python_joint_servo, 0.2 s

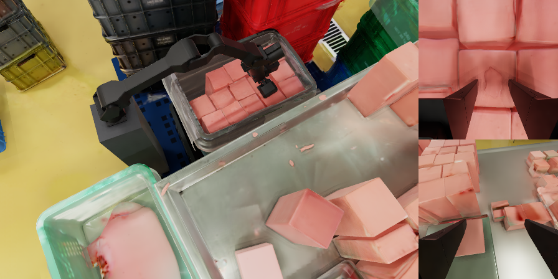R joints -1 73 85 -52 -1 1, 357 -443 270, 76 0 -64, -1 -100 -2, 86. L joints 2 166 122 -27 -1 -3, 573 468 -223, 33 3 -94, 10 -99 1, 44. Camera 162 -15 759, 11 31 -94, 93 -36 -1
right.servo_j([-0.012, 1.283, 1.484, -0.899, -0.012, 0.014])
right.gripper.move(0.086)
left.servo_j([0.044, 2.893, 2.137, -0.479, -0.011, -0.060])
left.gripper.move(0.044)

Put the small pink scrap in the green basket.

left.servo_j([0.044, 2.914, 2.151, -0.475, -0.013, -0.060])
left.gripper.move(0.045)
